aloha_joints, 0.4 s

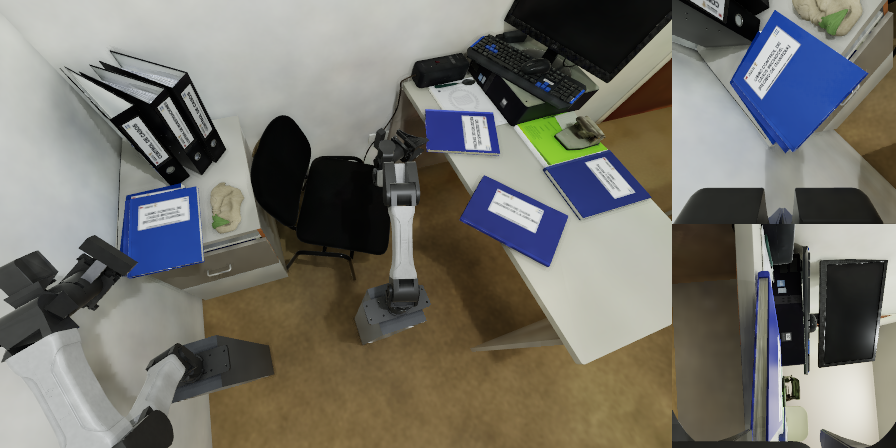R joints -15 157 96 62 52 -89, 517 -614 33, 39 -92 2, -5 0 100, 59. L joints 19 56 72 -68 9 71, 215 393 253, 63 5 -77, -63 -55 -55, 0. Camera -92 -87 906, 41 -12 -91, -29 -96 0
[0.324, 0.971, 1.257, -1.186, 0.152, 1.233, 0.00, -0.268, 2.739, 1.679, 1.090, 0.900, -1.555, 0.80]

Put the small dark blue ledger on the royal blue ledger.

[0.324, 0.971, 1.257, -1.186, 0.152, 1.233, 0.00, -0.297, 2.813, 1.755, 1.030, 0.916, -1.567, 0.79]
